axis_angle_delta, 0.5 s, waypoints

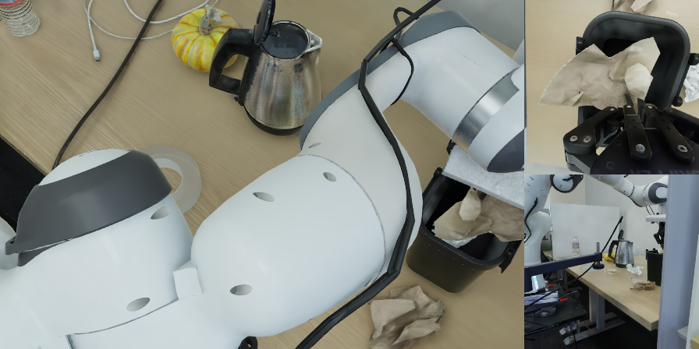R 584 -372 163, 0 1 -100, -19 98 0, 11. Camera 67 -395 965, 38 30 -88, 62 -78 0

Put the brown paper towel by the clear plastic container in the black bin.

position: 0.2 -0.6 -4.7; rotation: -0.86 -0.24 -0.45 0.3; gripper: 0.0
